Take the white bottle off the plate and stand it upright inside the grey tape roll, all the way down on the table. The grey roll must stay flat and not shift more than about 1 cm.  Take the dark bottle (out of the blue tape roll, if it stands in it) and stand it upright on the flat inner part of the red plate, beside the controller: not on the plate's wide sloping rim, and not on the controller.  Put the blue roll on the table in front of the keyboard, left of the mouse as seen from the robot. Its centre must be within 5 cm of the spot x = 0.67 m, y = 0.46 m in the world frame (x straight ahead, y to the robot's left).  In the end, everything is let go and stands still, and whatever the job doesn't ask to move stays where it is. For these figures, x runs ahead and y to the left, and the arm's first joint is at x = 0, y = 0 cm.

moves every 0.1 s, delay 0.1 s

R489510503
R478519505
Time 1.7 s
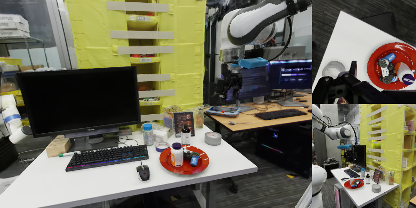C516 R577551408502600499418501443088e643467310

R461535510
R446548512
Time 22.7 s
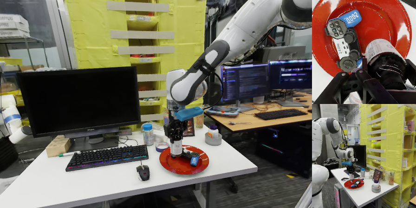C516 R521600422500600500418500442059e600472359

hold
hold
hold
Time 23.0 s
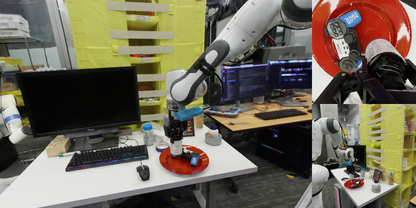C516 R521600422500600500418500442059e600472359

R498501501
R498501501
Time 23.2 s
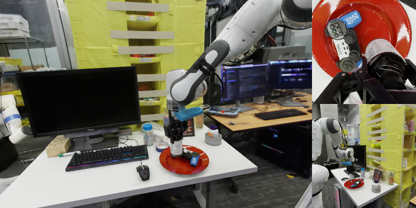C516 R521600422500600500418500442059e600472359

R498501501
R498505502
R499509502
R499518502
R498526503
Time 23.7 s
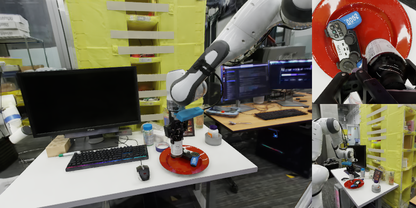C516 R521601421501600500419500442059e599473359

R497531503
R495532504
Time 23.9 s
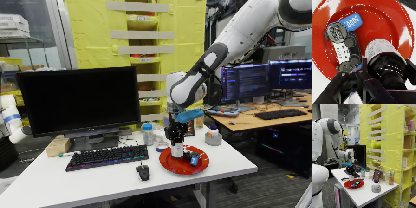C516 R522604421502600499419501442059e598473360

R495528504
R495523505
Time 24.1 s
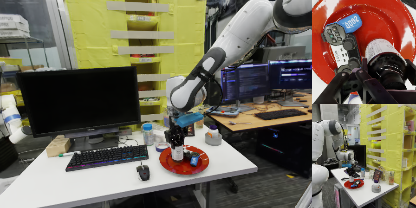C516 R522608421502600498419501442059e596475362

R496517505502501502490
R496512505502501502490
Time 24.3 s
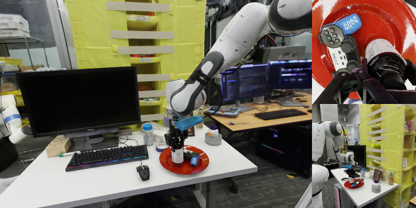C516 R522612421502600498419501442059e595476364

R496508505502500502490
R496506505502500502490
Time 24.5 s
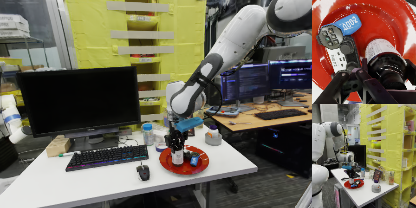C516 R522613421502600498419501442059e594477364

R496504505502500502529
R496502505502500502529
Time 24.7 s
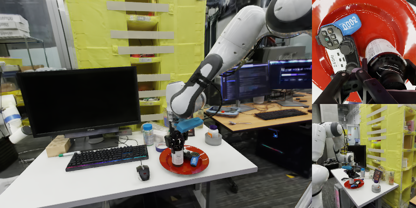C516 R522614421502600498419501442059e594477364

R496502505502500502529
R497503504502500502522
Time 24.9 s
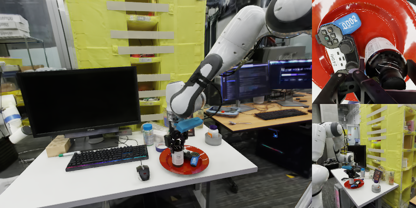C516 R521613421502600498419501442071e594477364

R499505502501500502512
R501506501
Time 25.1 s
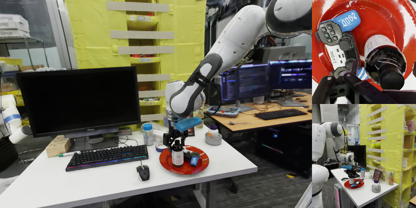C516 R521613422501600499419500442086e594477364

R501506501
R502506500
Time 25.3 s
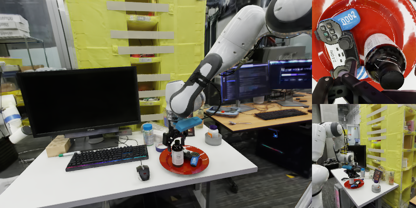C516 R520613422501600499418500442088e594477364

R502505499
R502504500
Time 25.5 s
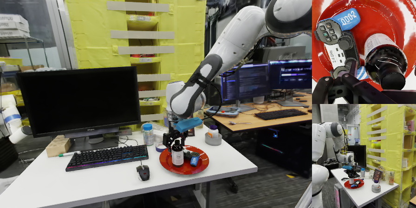C516 R520613422500600500418500442088e594477365

hold
hold
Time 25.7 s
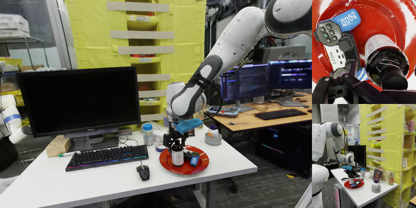C516 R521614422500600500418500442088e594477365

hold
hold
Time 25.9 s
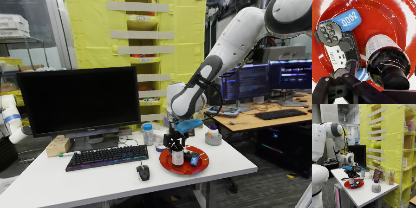C516 R521614422500600500418500442088e594477365

hold
hold
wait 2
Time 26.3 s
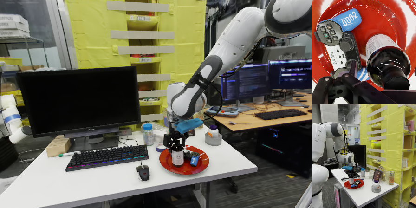C516 R521614422500600500419500442088e594477365

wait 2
R499482499
R500466498
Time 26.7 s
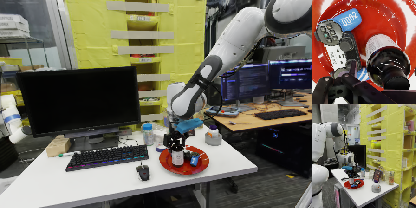C516 R521614422500600500419500442088e594477365

R499449506
R500437513
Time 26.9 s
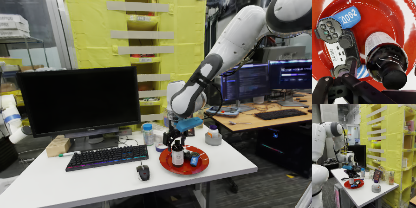C516 R520611423499600500419499442088e595476364

R496462536499500498480
R493493557499500498480
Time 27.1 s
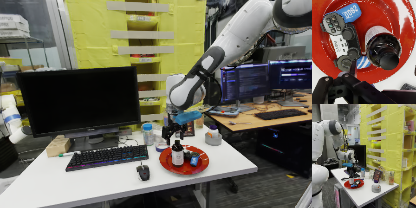C516 R519603426498600501419499442086e597474362

R490525572498501498469
R486547580497501497479
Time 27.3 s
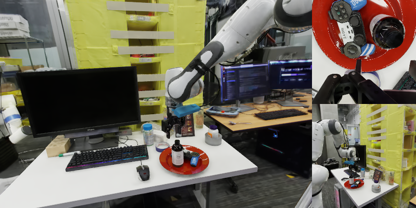C516 R519599433498600502419499442070e597475364

R481557581497500497475
R478557581497500497485
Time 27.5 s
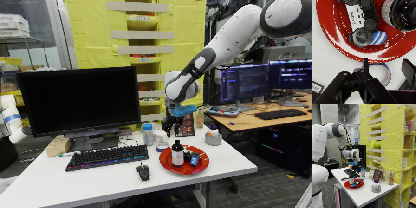C516 R518604445498600502418500442054e593481370

R478547568497500498480
R481536556498500498489
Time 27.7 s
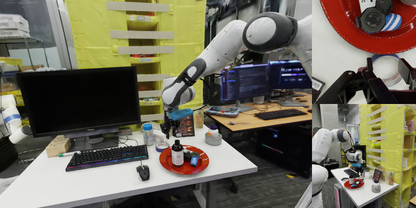C516 R516612456498600502418500442042e588489378

R486521536
R491510520
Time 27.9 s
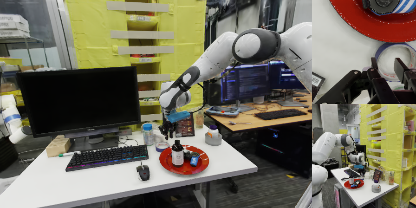C516 R514618463498600501418499443034e585497384

R495503510
R498500504498500498500
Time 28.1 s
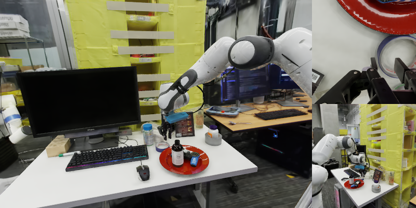C516 R512620466498600501418499442034e584500386

R500499502498500498500
R501501501498500498500
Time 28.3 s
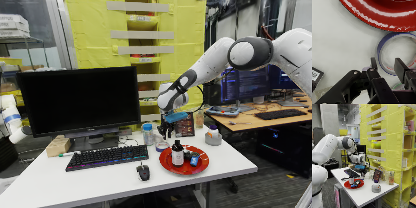C516 R512619467498600501418499442034e584501386

R500502501
R500503501
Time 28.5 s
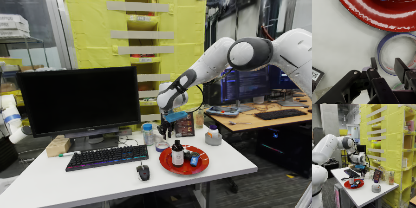C516 R512619467499600500418499442034e584501386

R500503501
hold
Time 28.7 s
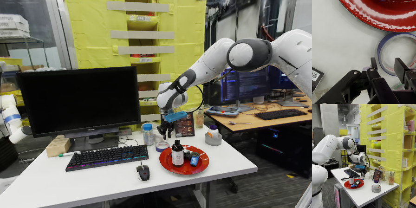C516 R512620467500600500418499442034e583502387

hold
hold
